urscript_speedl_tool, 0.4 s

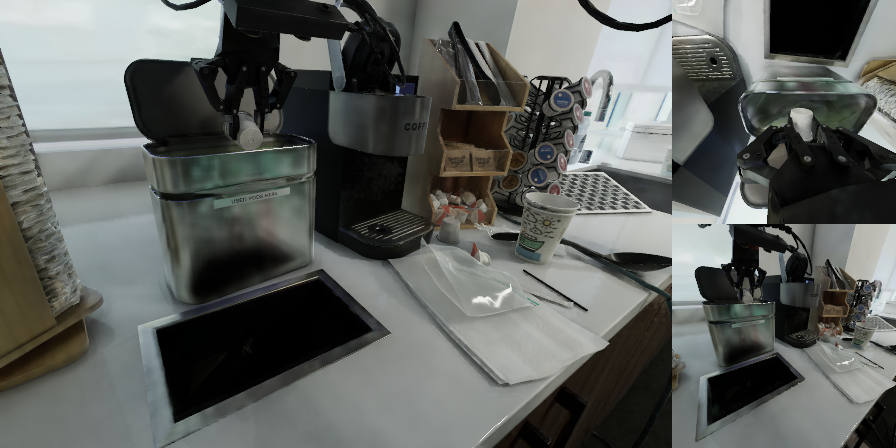R -128 80 492, -15 96 22, -80 1 -60, 34. Camera 320, 2 42 91, 100 -5 0

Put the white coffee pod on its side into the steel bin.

speedl(in_tool([0.017, 0.001, 0.118, 0.00, 0.10, 0.00]), a=5)
rq_move(255)
